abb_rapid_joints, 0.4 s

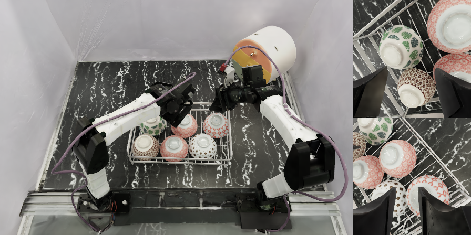R joints 13 84 68 -31 -39 -11, 332 -126 194, 37 73 -58, 72 -62 -31, 35. L joints -49 103 93 -59 -24 -6, 304 64 167, 53 2 -85, -51 -79 -33, 71. Camera -194 8 960, 52 2 -85, 0 -100 -2
T_ROB_R: MoveAbsJ [12.6,84.2,67.7,-31.0,-39.3,-11.2], vmax, fine, tool0;
T_ROB_R: g_MoveTo 35.1;
T_ROB_L: MoveAbsJ [-48.7,102.6,92.5,-59.1,-24.1,-6.4], vmax, fine, tool0;
T_ROB_L: g_MoveTo 70.8;

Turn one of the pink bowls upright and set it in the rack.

T_ROB_R: MoveAbsJ [12.1,70.9,55.1,-4.3,-39.2,17.2], vmax, fine, tool0;
T_ROB_R: g_MoveTo 34.3;
T_ROB_L: MoveAbsJ [-43.4,109.0,94.3,-45.3,0.4,0.6], vmax, fine, tool0;
T_ROB_L: g_MoveTo 70.7;
